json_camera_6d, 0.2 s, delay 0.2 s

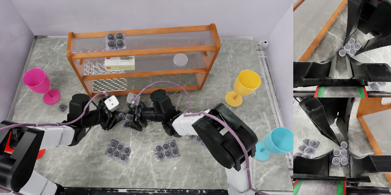R -77 86 883, -92 4 39, 15 -87 46, 50. L -117 72 888, 75 -21 63, 54 75 -39, 35. Camera 852, -1 -44 -90
{"right": {"position": [-0.077, 0.086, 0.883], "rotation": [-0.356, -0.484, -0.799, 0.153, -0.874, 0.462], "gripper": 0.050}, "left": {"position": [-0.117, 0.072, 0.888], "rotation": [0.387, -0.631, -0.672, 0.537, 0.747, -0.392], "gripper": 0.035}}

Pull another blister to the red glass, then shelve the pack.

{"right": {"position": [-0.077, 0.086, 0.883], "rotation": [-0.356, -0.484, -0.799, 0.153, -0.874, 0.461], "gripper": 0.044}, "left": {"position": [-0.107, 0.071, 0.890], "rotation": [0.394, -0.615, -0.682, 0.497, 0.767, -0.405], "gripper": 0.035}}
